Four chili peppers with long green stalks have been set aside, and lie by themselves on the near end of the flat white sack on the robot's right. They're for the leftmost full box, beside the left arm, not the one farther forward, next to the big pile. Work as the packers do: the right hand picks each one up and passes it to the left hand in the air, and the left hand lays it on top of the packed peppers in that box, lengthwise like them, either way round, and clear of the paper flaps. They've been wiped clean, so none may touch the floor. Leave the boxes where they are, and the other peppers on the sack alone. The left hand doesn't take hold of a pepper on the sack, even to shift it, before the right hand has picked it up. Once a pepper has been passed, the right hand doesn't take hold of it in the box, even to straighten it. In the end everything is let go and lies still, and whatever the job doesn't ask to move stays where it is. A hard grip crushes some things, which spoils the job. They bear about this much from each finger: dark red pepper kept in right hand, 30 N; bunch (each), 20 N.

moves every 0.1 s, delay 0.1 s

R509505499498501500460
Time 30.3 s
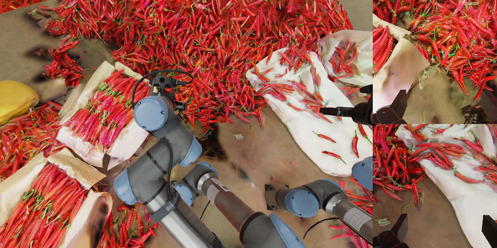C572 R648655315500589546600501497088 L482652322503587549600500493087

R519510498496502500460
R536520495492504500460
R546525493489506501466
R560532492485508501481
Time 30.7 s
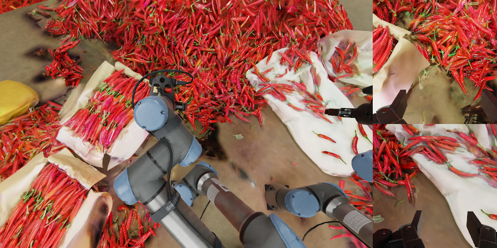C572 R659661313502592538600501492047 L482652322503587549600500493087

R567535491483509502490
R572538491483509502500
R571538490483509503500
R571538490483508503500
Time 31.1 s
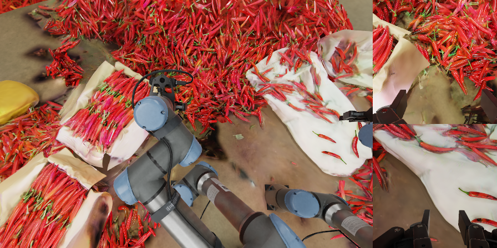C572 R684675309502598518598501480037 L482652322503587549600500493087

R571538490483509503500
R571538491483509504500
R571538491483509504500
R571538490483509505500
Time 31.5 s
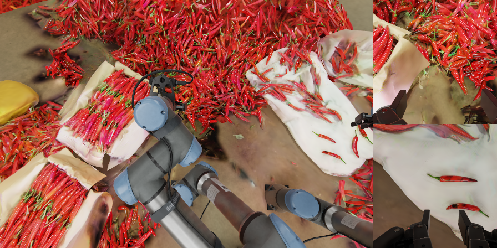C572 R706687306499600498596501470037 L482652322503587549600500493087

R571538490483509505500
R558531492487507505500
R545524494490505504500
R522512497496502502500
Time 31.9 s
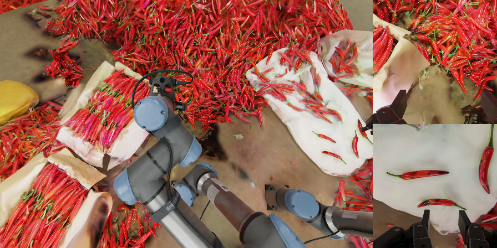C572 R730700302491598480592500461037 L482652322503587549600500493087

R510505499
hold
hold
hold
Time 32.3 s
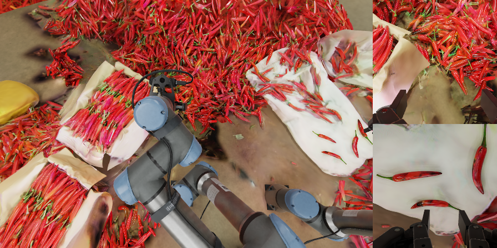C572 R734702302490597477591500460037 L482652322503587549600500493087

R511507498498501501500
R521514497497502501500
R537528496494504502500
R545537495493504503500
R546549495491505504500
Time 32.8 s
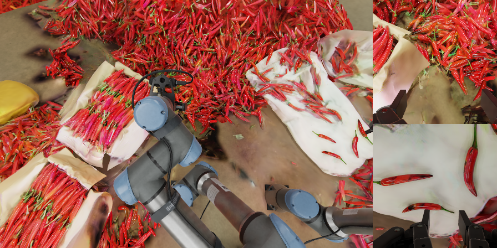C572 R743708301487595473590500457037 L482652322503587549600500493087

R540554495491505504500
R527553497492505504500
R519549497494504503500
R510536499497502502500
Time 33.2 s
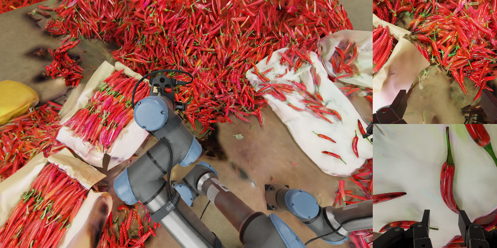C572 R756727299480591464587500451037 L482652322503587549600500493087

R507527499
R503513500
R501507500
hold
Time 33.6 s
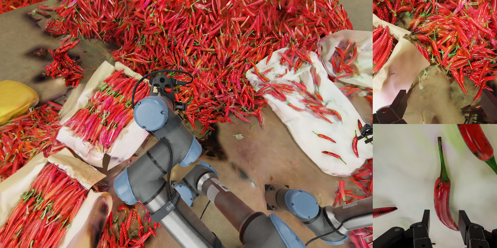C572 R758736299479591463587500450037 L482652322503587549600500493087

hold
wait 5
R499505500
R499511500
R498517500
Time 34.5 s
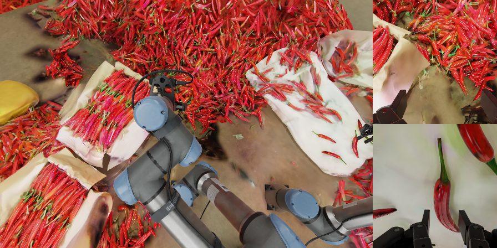C572 R758737299479591463587500450037 L482652322503587549600500493087

R499519500
R499517500
R499514500
R499510500
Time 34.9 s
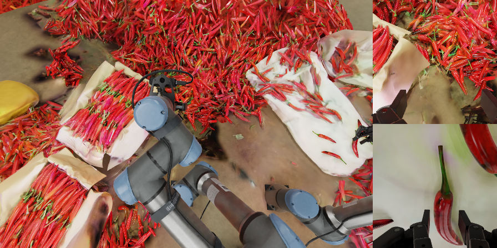C572 R758743299479591463587500450037 L482652322503587549600500493087

R499507500
R499505500
R499503500
R499502500
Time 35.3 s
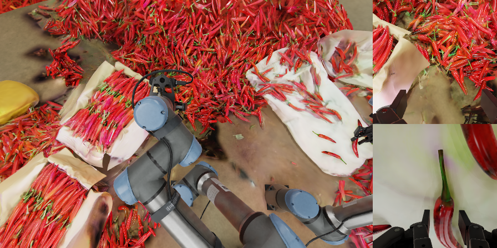C572 R758745299479591463587500450037 L482652322503587549600500493087

hold
hold
hold
R499500500500501500483
R498500501500501500483
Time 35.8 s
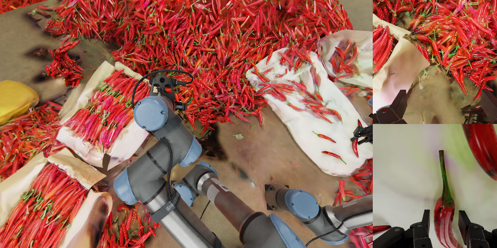C572 R758746299479590463587500450037 L482652322503587549600500493087

R498500501500501500483
hold
hold
hold
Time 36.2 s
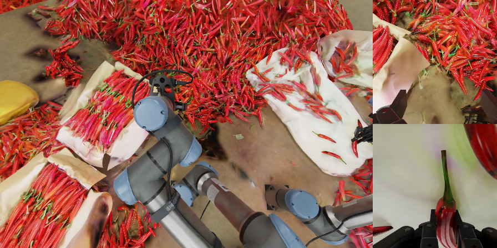C572 R757746299478590463586500449021 L482652322503587549600500493087

R499494500
R498490500
R497481500
R497476501
R496469501
R495466501
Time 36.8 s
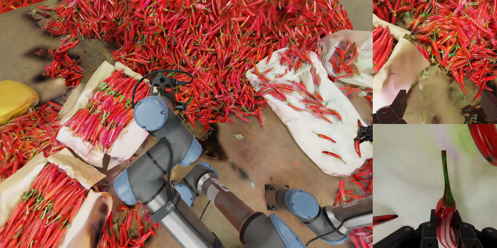C572 R755738299478590463586500449021 L482652322503587549600500493087

R495467501
R495471501
R497479501
R498484501
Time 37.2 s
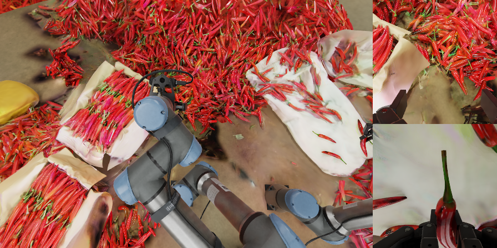C572 R754729299478590463586500449021 L482652322503587549600500493087

R500491501
R500495501
R501498501
hold
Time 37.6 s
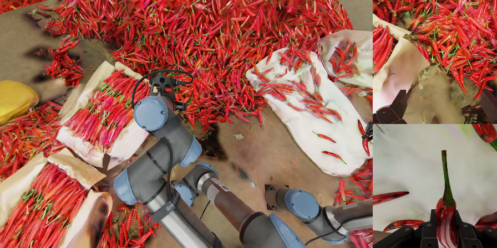C572 R753726299478590463586500449020 L482652322503587549600500493087

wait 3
R491495500500501500500 L502501499499498500461
R482490500500502500500 L504502498497496500461
R465482500500506500500 L507504497495492500461
R455478500500509500500 L508505496493489500475
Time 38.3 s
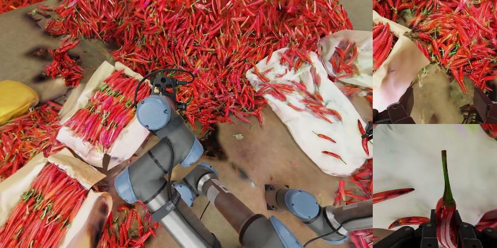C572 R749723299478590464585500448020 L483653321502588547600500497066

R440472500500512500500 L510506495492486500490
R434470501500513500500 L511506495491484499500
R428470501500514500500 L511506495491484498500
R428472501500515500500 L511506495490483498500
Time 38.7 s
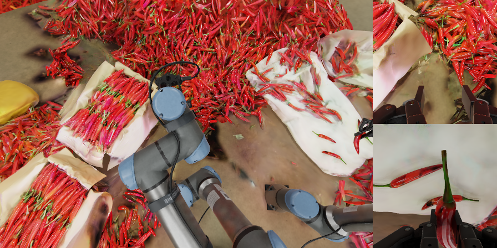C572 R728713300473591468576500435020 L486655319494593538599500515048

R427474501499515500500 L512506494490484498500
R427475501499515500500 L513507495490483497500
R426478501500514500500 L512507494491484496500
R425480500500514500500 L512507495491483496500
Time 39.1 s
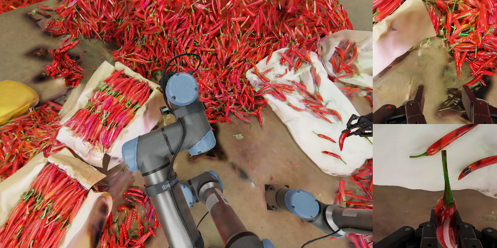C572 R701703301467590473563500422020 L490658317491597524594500535048

R425482501500514500500 L512507495491484496500
R425483501500515500500 L512507495491483495500
R425485501500515500500 L512507495492484494500
R424486501500514500500 L512507495492483494500
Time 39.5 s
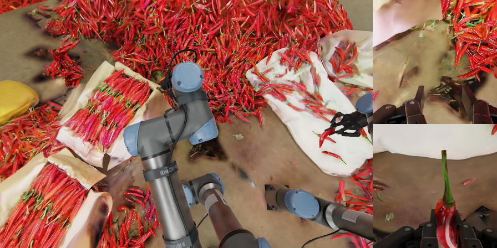C572 R673696302463591480547500412020 L495660315493599511584500555048

R424488501500514500500 L513507496492484494500
R423489501500514500500 L513507496492483494500
R423491501500515500500 L513507496493484493500
R423491501500515500500 L513507496494483492500
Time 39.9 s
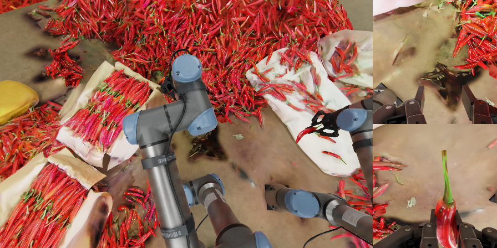C572 R645691303460591487530500405020 L499663313499600500570500571048

R424492501500515500500 L513507496494484492500
R424492501500514500500 L512507496494483492500
R424493501500514500500 L512508496495484492500
R424493501500514500500 L512508497495483491500
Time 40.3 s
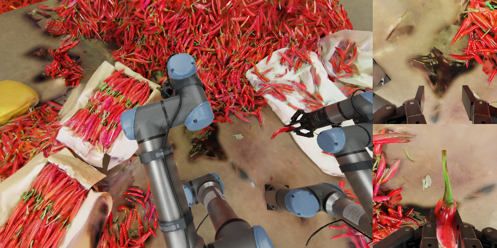C572 R617688304458591496512500401020 L504665312510599493554500584048

R424493501499515500500 L513509497496483491500
R423493501499514500500 L512508497496483491500
R424493501499514500500 L512509497497483491500
R424493501500514500500 L512508497497483490500
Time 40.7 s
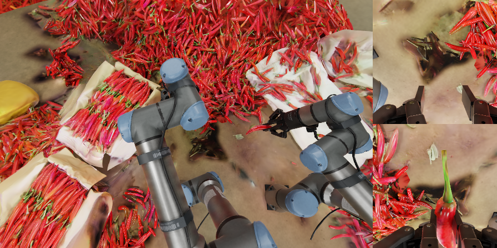C572 R589685305458591503493500400020 L509668310523597492535500594048

R424493501500515500500 L512508497498483490500
R423492502500515500500 L512508497498484490500
R423492502500511500500 L513510498498485491500
R423492502500508500500 L514511498499486492500
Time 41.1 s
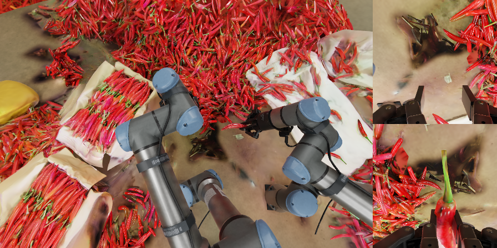C572 R557681306459591511473500404020 L514672309538592495512500599048

R432493501500504500500 L516514499500491495500
R441495501 L517515499500496498500
R458497501 L516515499
R469498501 L514512499
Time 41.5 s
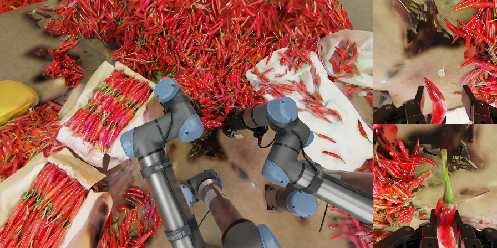C572 R537679306459591512470500405020 L519676309542591498504500600048

R485499500 L510509499
R494500500 L507507500
L503503500
L502501500
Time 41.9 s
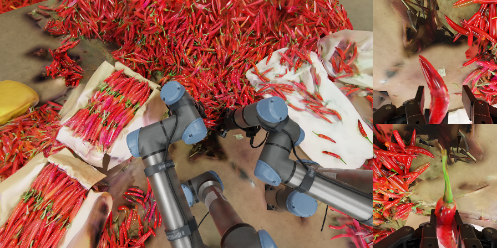C572 R531678306459591512470500405020 L522680309542591498504500600048

hold
hold
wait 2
L500500498500498500472
L500500496500495500472
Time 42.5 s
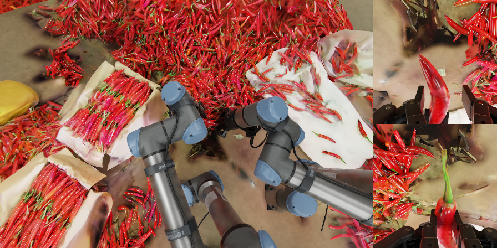C572 R531678306459590513470500405020 L522680309542591498504500600048

L500500497500495500472
L500500499500498500486
hold
hold
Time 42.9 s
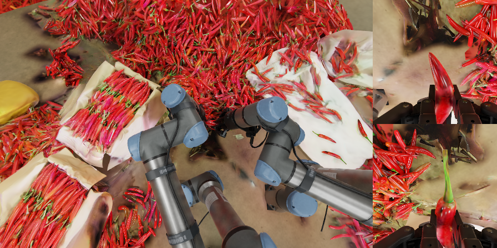C572 R531679306459591513470500405020 L523680308542591500500500600021

hold
hold
R499500500500499499512
R500500500500499500512
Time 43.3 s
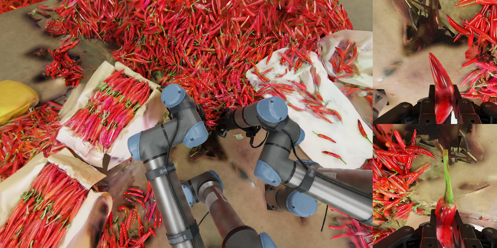C572 R531679306460591513470500405021 L523680308542591500500500600021

R500499500500500500512
hold
R504491499
R507483498
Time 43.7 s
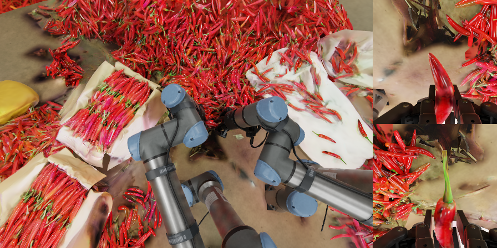C572 R531679306460591512470500405033 L522680308542591500500500600021

R524477495 L490500498
R539478494 L480499495
R559486491500501500500 L461498490
R567496490500502499500 L450496487500499500500
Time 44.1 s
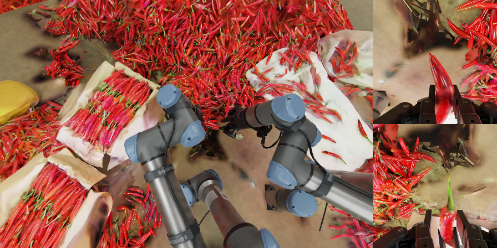C572 R541671304460591513470500405033 L518680307542591500500500600021

R573505490 L435496484500495500500
R572509490500503500500 L429495482500491500500
R572513491 L424495480500488500500
R572514490500503500500 L424495480500488500500
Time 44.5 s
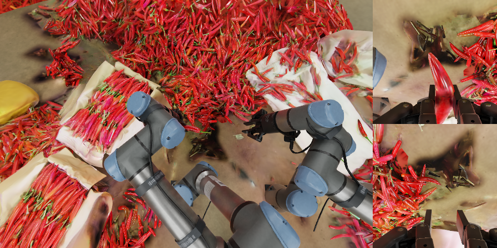C572 R570673300460591514466500406033 L491678300542591504491500600021

R572516491500502499500 L425496478500488500500
R571516491500503499500 L425497477500488500500
R571517491500503499500 L426497475500487500500
R571517491 L426498475500487500500
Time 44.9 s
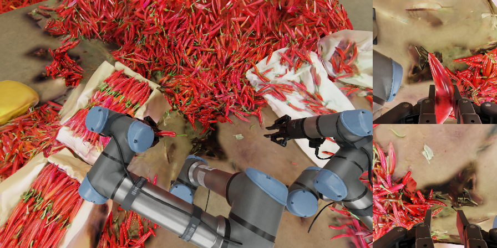C572 R593678297462591515464500407033 L467677294541591510478500597021

R571517490500503500500 L427498473500487500500
R571517491 L426499472500488500500
R571517490499503500500 L427499470500487500500
R571518491499502499500 L427500469500487500500
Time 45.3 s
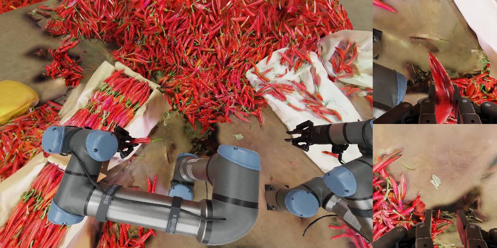C572 R623685292462591516460500408033 L436676283539591517460500592021

R571518490499503499500 L428500467500487500500
R571518491500503499500 L429500466499488500500
R571517490 L430501465499488500500
R571516491500503500500 L430502464500487500500
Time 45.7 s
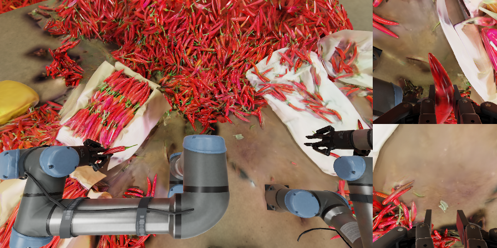C572 R649692289464592517457500410033 L409676272535591523446500584021

R571516491 L431503462500487500500
R571517492500503500500 L432502461500487500500
R570519491500502500500 L433503460500487500500
R570521491500503499500 L433503459500487500500
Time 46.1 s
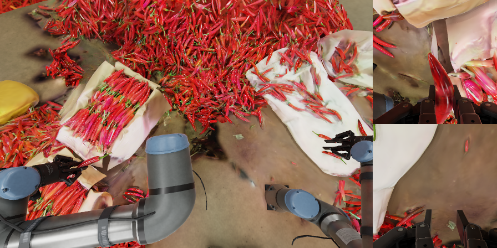C572 R671697285464592518455500411032 L387676260532591528435500576021

R569524491 L434505458500487499500
R568527492500503499500 L434505457500488499500
R565533492 L436506455500487499500
R563537492500503500500 L437505455500487500500
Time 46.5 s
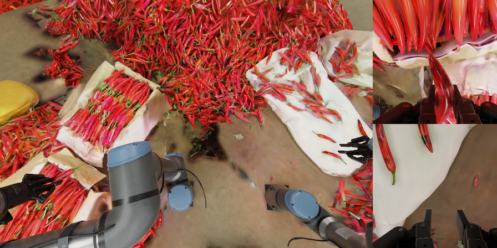C572 R696707282466592519452500412032 L362678245527591532423500564021

R557545492 L437505454500488500500
R553550493500502500500 L436506454500490500500
R538552495 L444506459500494500500
R528549497 L451505464500497500500
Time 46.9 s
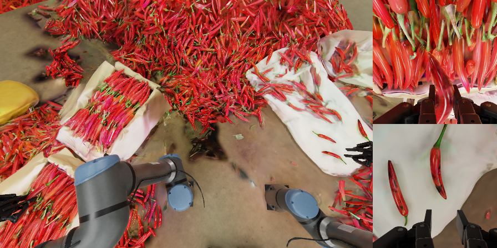C572 R719726279466592520449500414032 L336680227522591536415500552021

R514538498 L466503474
R510528497 L475503480
R504514498 L489503491
R502506499 L496502495
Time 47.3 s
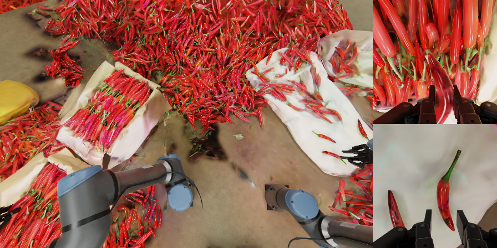C572 R723736278466592520449500414032 L326680220521591536414499552021

hold
hold
hold
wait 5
R500506499 L498502501
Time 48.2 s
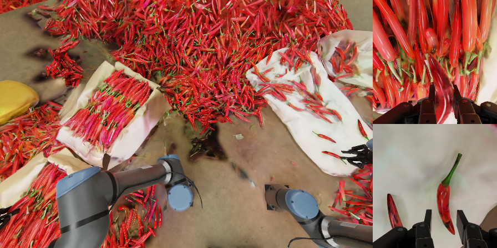C572 R723737278466592520449500414032 L325681219522591536414500552021

R500512499499500499500 L495504502
R501518500 L491509505
R501519500 L488513507
R500517500 L485516508
